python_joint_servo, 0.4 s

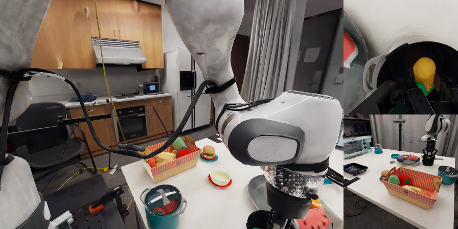R joints -17 30 -14 -129 18 157 -139, 445 -281 59, -1 0 -100, -100 -7 1, 31. Camera 120 -323 440, 60 76 -26, 78 -63 -3
arm.servo_j([-0.288, 0.515, -0.237, -2.257, 0.307, 2.741, -2.418])
arm.gripper.move(0.031)

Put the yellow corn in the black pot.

arm.servo_j([-0.318, 0.527, -0.209, -2.250, 0.306, 2.754, -2.421])
arm.gripper.move(0.000)
